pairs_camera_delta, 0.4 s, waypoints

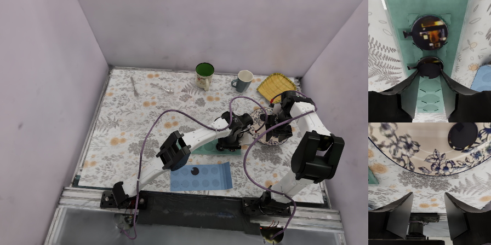R 414 74 930, 0 45 89, 100 3 -2, 52. L 181 111 975, 16 46 87, -3 88 -47, 35. Camera 937, 0 -47 -88

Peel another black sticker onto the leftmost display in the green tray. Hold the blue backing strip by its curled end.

R: position x=+0 y=+0 z=+0 rotation rx=+0.0 ry=+0.0 rz=+0.1 grip=+1 | L: position x=+5 y=+2 z=-2 rotation rx=+0.0 ry=+0.2 rz=-0.1 grip=-10
